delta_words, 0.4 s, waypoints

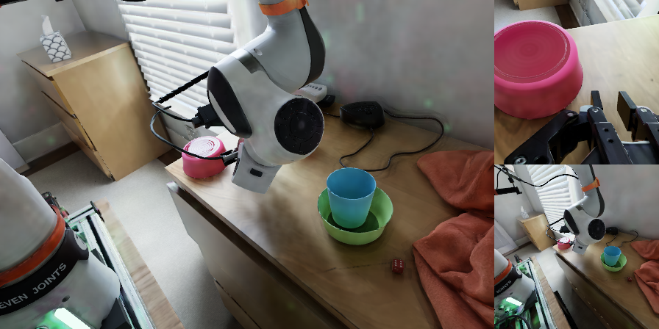R -78 420 581, -32 60 73, 91 -2 42, 24. Camera 450, -10 62 78, 99 16 0

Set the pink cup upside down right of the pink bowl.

R right 1 up 23 near 7 tipnear 3 cw 1 open 1
